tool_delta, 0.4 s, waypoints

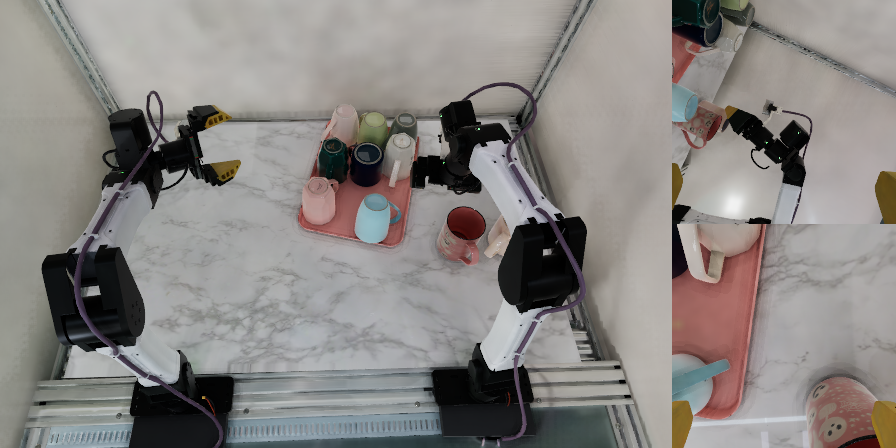R 243 810 569, -4 95 30, 100 6 -5, 90. L -198 677 579, 87 15 48, -6 -92 40, 93. Camera 967, 1 87 50, 100 -1 0

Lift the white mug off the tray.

R581457532530511439503 L500500500500500500501
